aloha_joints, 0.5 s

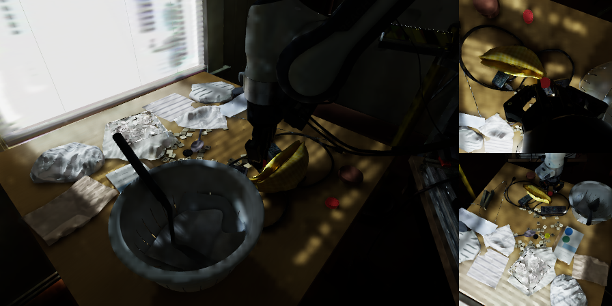R joints 6 17 -8 -131 4 145 8, 523 -13 107, -4 1 -100, 20 98 0, 30. Camera 466 484 534, 20 -74 -64, -96 -28 2
[0.103, 0.294, -0.133, -2.280, 0.067, 2.532, 0.138, 0.34]

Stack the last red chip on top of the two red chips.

[0.101, 0.084, -0.149, -2.592, 0.000, 2.674, 0.037, 0.00]
